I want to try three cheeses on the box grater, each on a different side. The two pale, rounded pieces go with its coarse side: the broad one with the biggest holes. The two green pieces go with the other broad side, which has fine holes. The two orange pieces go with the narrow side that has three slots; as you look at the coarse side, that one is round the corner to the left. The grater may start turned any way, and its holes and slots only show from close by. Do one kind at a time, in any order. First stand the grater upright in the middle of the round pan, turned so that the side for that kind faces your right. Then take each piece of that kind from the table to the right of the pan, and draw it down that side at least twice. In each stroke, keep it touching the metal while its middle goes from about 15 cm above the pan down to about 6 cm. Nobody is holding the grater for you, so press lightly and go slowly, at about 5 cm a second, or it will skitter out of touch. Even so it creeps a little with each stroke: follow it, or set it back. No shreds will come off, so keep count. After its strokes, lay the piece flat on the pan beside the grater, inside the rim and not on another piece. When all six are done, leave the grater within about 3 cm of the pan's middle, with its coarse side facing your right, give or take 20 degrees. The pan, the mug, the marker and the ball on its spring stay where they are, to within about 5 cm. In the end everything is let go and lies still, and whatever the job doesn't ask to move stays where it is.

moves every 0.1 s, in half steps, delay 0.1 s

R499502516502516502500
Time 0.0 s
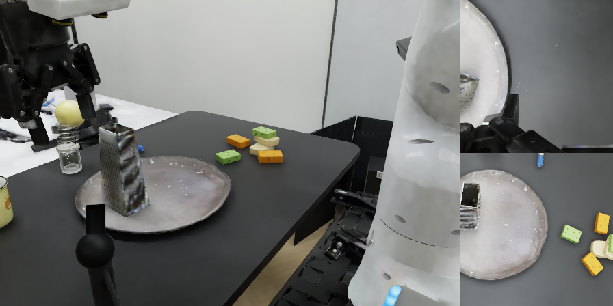C523 R445542366513599503469507405088e546429343

R497504532504530502500
R497508558505556506500
R493512582507574507500
R492516596509588509500
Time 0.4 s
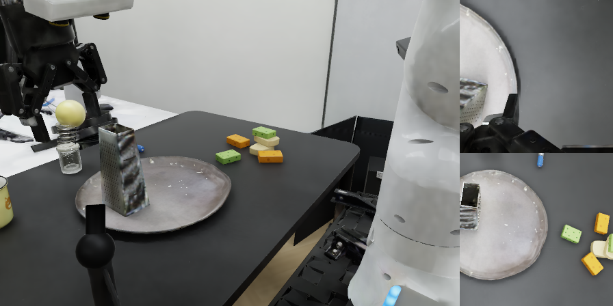C523 R445543372511599502450508414088e545429344

R492518602509592509500
R490516602509594507500
R490514602509594507500
R486512601509594507500
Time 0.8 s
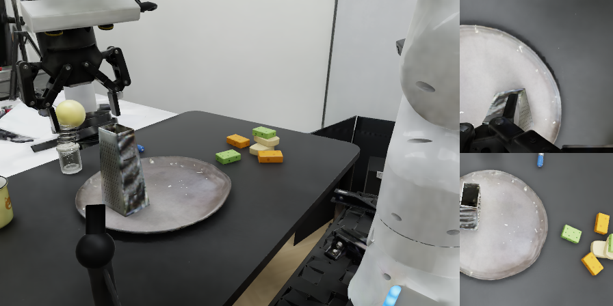C523 R445546386508600501416507447088e543430348

R482510601507596507500
R482510603507596507500
R481512605505596506500
R481512605506594504500
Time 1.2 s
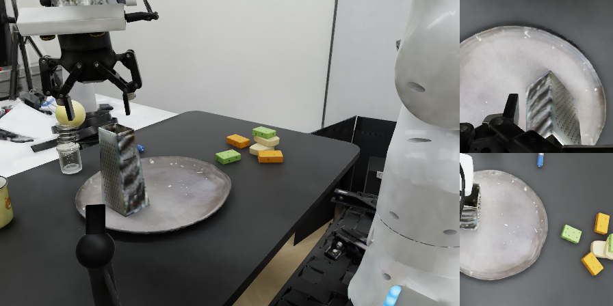C523 R445547399504600500400504492088e540431352

R481512605504594504500
R479512605504596504500
R479514605502596504500
R481512591502582504500
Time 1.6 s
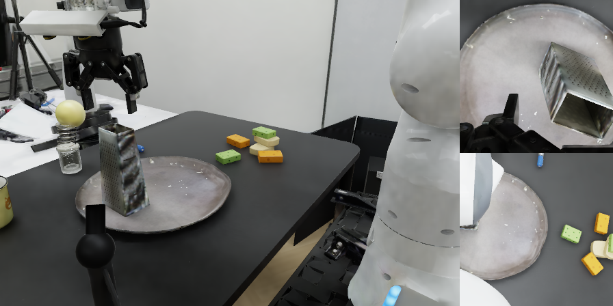C523 R444549414502600500408501540088e536432357

R480510577500568504500
R482506549500544502500
R482502529500526502500
R483498515498514502500
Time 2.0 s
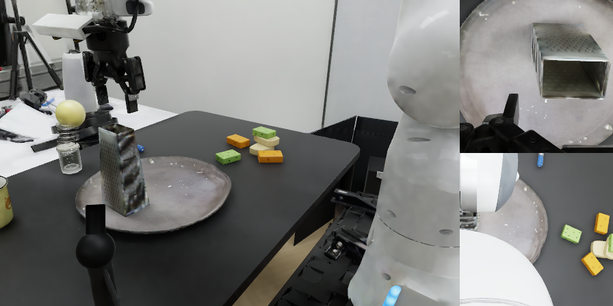C523 R443551422501600500421500562088e533434361

R485496509498508502500
R487496507498506502500
R489496507498506502500
R492498505
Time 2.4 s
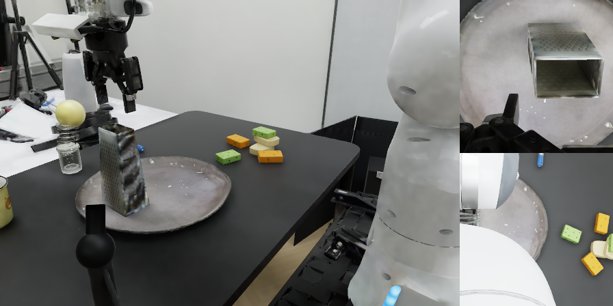C523 R442551423500600501423500564088e532434362

R494498504
hold
hold
R502500496
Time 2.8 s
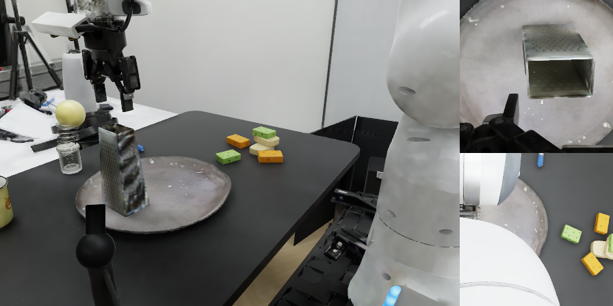C523 R441551424499600500424500565088e532435362

R504498496
R502498496
R502498496
hold
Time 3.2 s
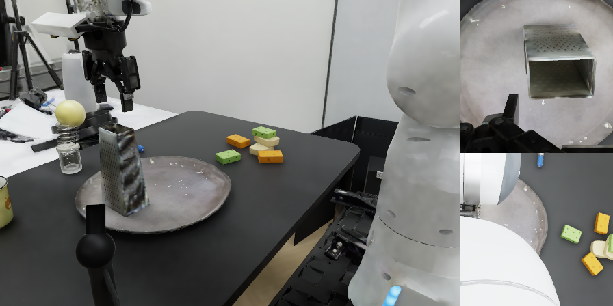C523 R441551423500600500424500565088e531435363

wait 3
R498512500
R496524502502496500500
R494544502
R490560503502494500500
R492570505
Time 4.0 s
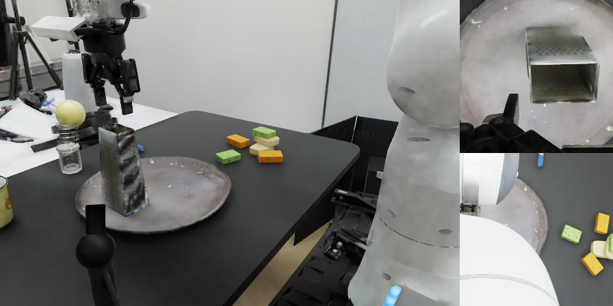C523 R441554423501600499424501565088e530436364

R494574504
R498568504504496502500
R500560502504496502500
R500550500504496502500
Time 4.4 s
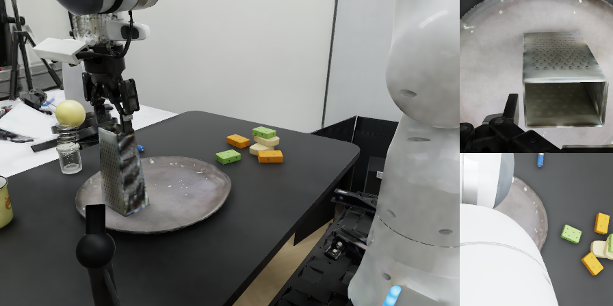C523 R440563423501600498423502564088e526438367

R502544500506496502500
R506530498506496502500
R510520497506496500500
R510510495506496500500
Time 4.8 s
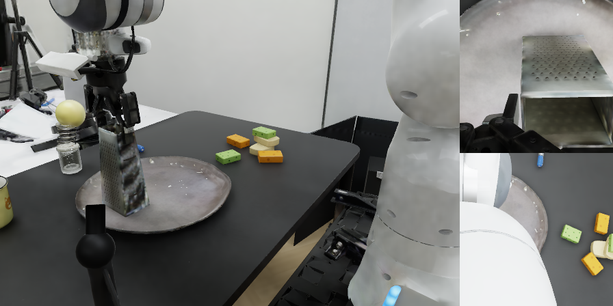C523 R440568422501600497423502564088e524439368

R510502497506496502500
R508502497506496502500
R508500499506496502500
R508500499506496502500
R508500499506496502500
R508500499506496502460
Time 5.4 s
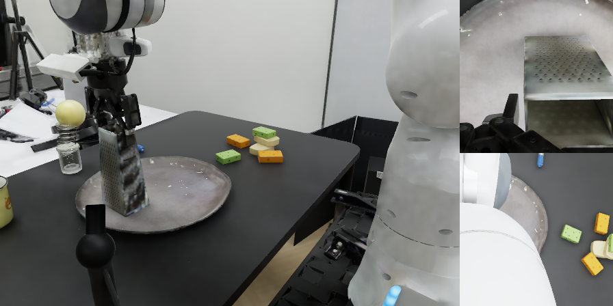C523 R441568422501600497423502564088e524439368

R508500499506496502460
R510500497506496500460
R510498499504496500460
R506496498504496500460
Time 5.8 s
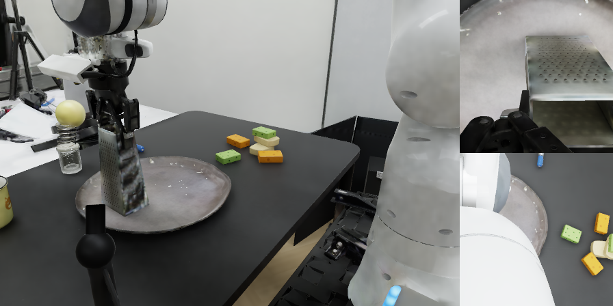C523 R441569422500600499423500564069e525439367

R504498500502498500460
R502498502502498498460
R500498504
R498498504
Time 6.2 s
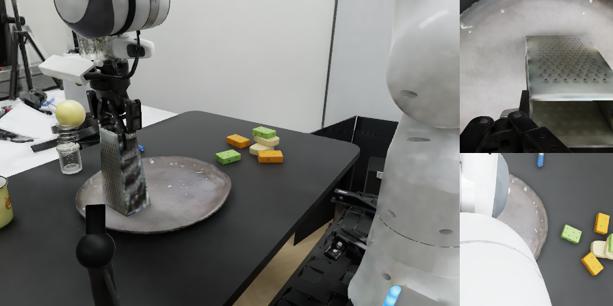C523 R442568421500600500422500562069e526438367

R498498504
R498498504
R498488504500498500490
R498476502
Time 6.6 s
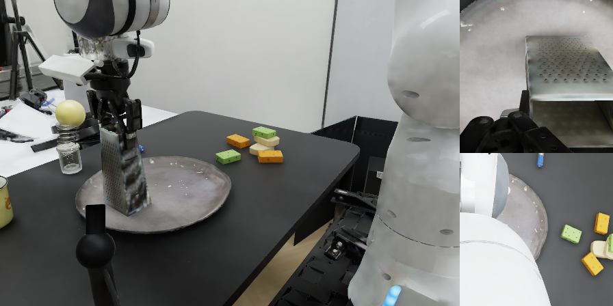C523 R442568422500600500422500562069e526438366

R498472502498472500490
R502472504498450500490
R507478507498432498490
R511486509498424498490
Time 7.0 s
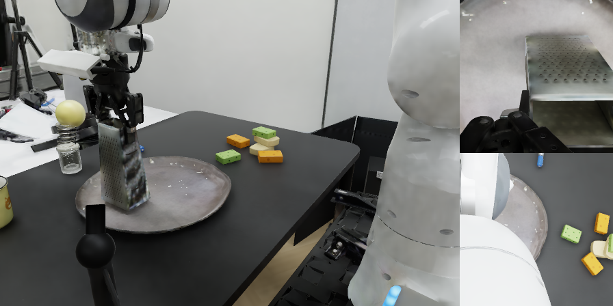C523 R442565422499600501412499547069e527438366

R517492511496420498490
R519496512496420498490
R521498512496420498490
R521498512498418498490
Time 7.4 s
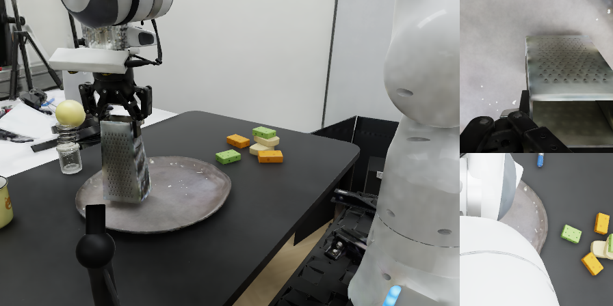C523 R443564425500600501400499509069e528437366

R521498510498418498490
R521498510498418498490
R521498510498418500490
R521496510498418500490
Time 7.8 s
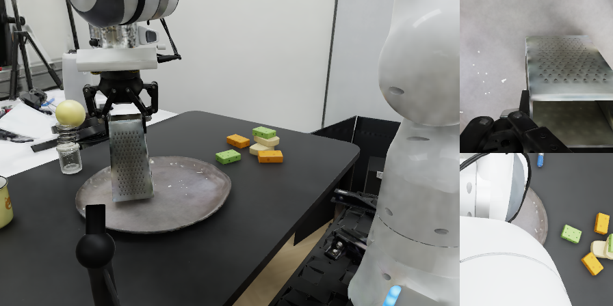C523 R446564427501600501405501468069e529437367

R521496512498418500490
R519496512498418502490
R519498512498418502490
R519498512498418502490
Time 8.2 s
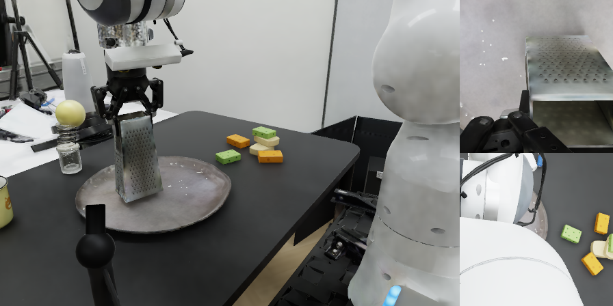C523 R449564430501600500426501433069e531437368

R517498511498420502490
R515498511498420502490
R515496509498418502490
R515496509498418502490
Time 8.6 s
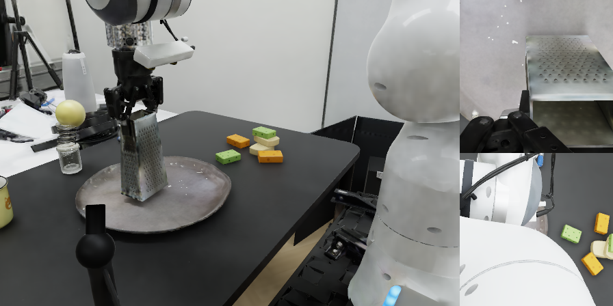C523 R451564432501600500459501409069e532437369

R515496511498418502490
R517496511498420502490
R517496511498420502490
R517496511498418502490
